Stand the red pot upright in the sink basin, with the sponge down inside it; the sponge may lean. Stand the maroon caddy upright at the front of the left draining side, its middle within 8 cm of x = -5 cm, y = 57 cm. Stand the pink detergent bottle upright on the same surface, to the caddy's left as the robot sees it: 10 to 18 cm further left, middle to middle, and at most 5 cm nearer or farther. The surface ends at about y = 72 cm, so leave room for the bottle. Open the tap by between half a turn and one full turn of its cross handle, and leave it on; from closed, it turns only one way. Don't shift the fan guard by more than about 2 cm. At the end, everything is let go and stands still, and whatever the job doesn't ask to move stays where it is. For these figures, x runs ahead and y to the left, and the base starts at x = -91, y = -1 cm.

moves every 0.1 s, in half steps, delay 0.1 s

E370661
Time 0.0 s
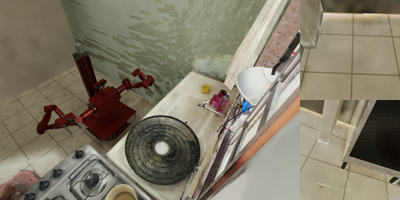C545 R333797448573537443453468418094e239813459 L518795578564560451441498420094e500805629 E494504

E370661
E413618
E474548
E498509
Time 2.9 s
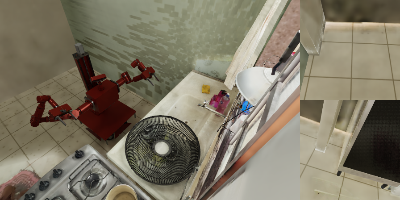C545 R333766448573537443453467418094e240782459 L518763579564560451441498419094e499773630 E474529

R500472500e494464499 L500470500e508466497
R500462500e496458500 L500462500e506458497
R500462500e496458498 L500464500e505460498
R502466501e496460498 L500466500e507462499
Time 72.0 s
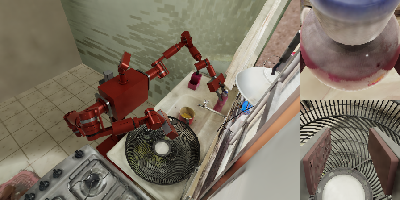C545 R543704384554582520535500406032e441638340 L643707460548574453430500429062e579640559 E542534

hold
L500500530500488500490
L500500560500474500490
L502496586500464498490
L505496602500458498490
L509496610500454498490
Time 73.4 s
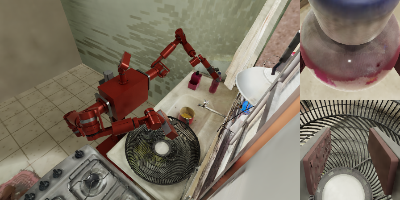C545 R543704384554582519534500406032e441638340 L651706524566574513518501402062e569640573 E542534

L509500614500450500490
L489502610500450500490
L471504606502450500490
L451504598502452500490
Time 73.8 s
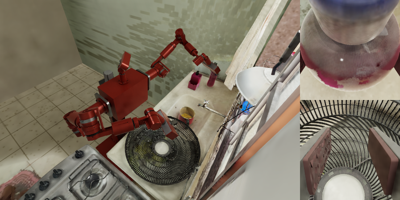C545 R543704384554582519534500406032e441638340 L650707551555573539557501418062e568641575 E542534

L437504594500454500490
L440508582500464500490
L446512570500472500490
L462516550500482500490
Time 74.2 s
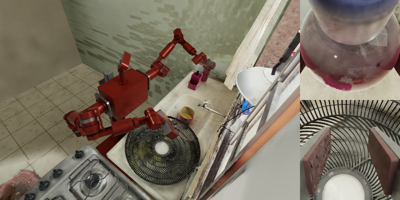C545 R543704384554582519534500406032e441638340 L637708569542573553578501437062e565643580 E542534

L474518534500492500490
L486516518e496528522
L494516508e502522512
L498510504
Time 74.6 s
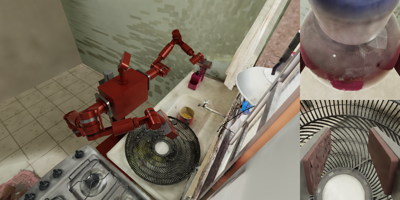C545 R543704384554582519535500406032e441638340 L633712573540573555580501440062e563646584 E542534

hold
hold
hold
L500500500500500500533
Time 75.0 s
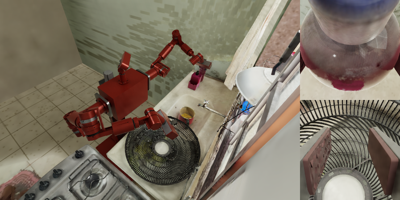C545 R543704384554582519535500406032e441638340 L633712574540573555580501440062e563647585 E542534

L500500500500500500533
L500500500500500500525
L500500500500500500505
hold
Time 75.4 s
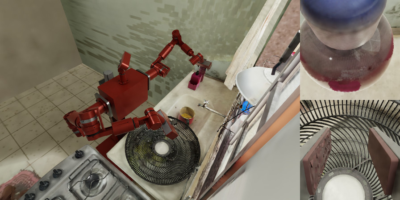C545 R543704384554582519535500406032e441638340 L633712574541573555580501440094e563647584 E542534

hold
hold
L492484486
L482468474
L474454462500504500500
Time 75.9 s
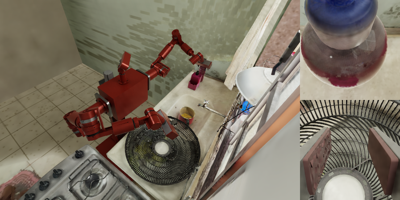C545 R543704384554582520535500406032e441638340 L632709572541573555580500440094e562646584 E542534

L468446452500510502500
L468450440498528504500
L468456432496544506500
L468466422492564508500
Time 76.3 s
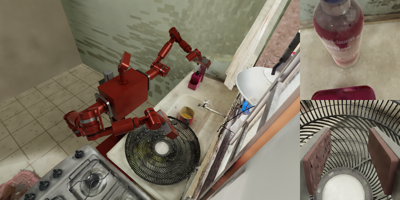C545 R543704384554582519534500406032e441638340 L626699560546575547570502429094e559642583 E542534

L468472414492580510500
L465476412492586512500
L465478410494588514500
L465478408496588514500
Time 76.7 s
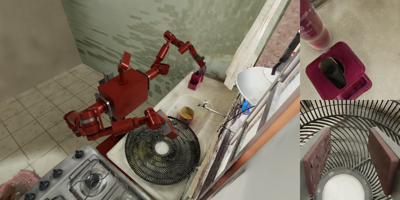C545 R543704384554582519534500406032e441638340 L618693540557582508509503400094e554652592 E542534

L466478410498588516500
L464480412502588516500
L462480412504588514500
L464482412506588514500
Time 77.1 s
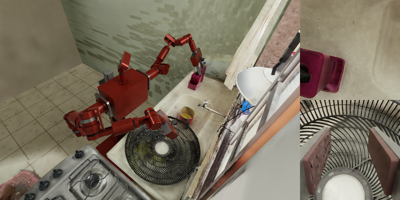C545 R543704384554582519534500406032e441638340 L610688521541588475444502417094e557655591 E542534

L466484414510588514500
L472488412512588510500
L476490410514588508500
L484496410516586506500
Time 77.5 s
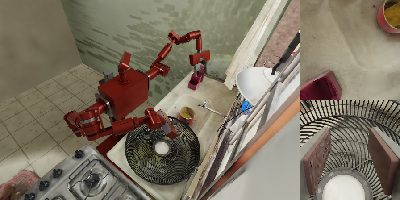C545 R543704384554582520535500406032e441638340 L604685505516592465407502463094e563646582 E542534

L490500408516588504500
L494504408516588500500
L494504406516588498500
L494504408516588496500
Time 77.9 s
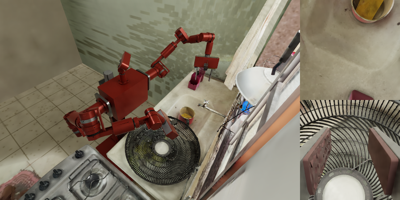C545 R544704384554582520535500406032e441638340 L603684485494596473404502529094e573634559 E542534

L494504408516588494500
L496504408512588490500
L496502406510588488500
L496502406508588488468
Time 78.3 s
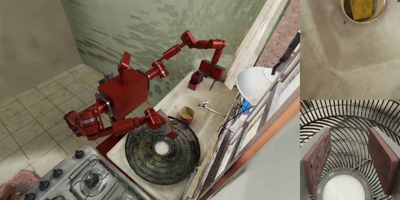C545 R543704384554582520535500406032e441638340 L602684463488599491452502587094e579630525 E542534

L494502406508588486468
L496502410504584486483
L496502412502580486500
L498502428502566488500
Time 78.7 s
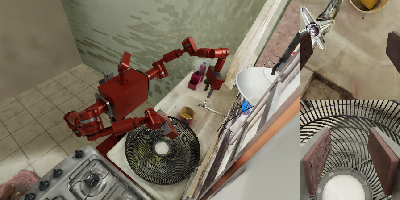C545 R543704384554582519535500406032e441638340 L601683444496600499515501599064e575631500 E542534

L496500440500556490500
L498500468500528494500
L498502490
hold
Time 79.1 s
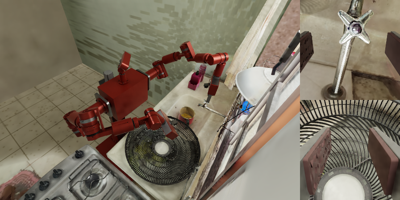C545 R543704384554582519534500406032e441638340 L600683436500600500539500592063e571633489 E542534

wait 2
L500514504
L500526506
L500534508
L500538506
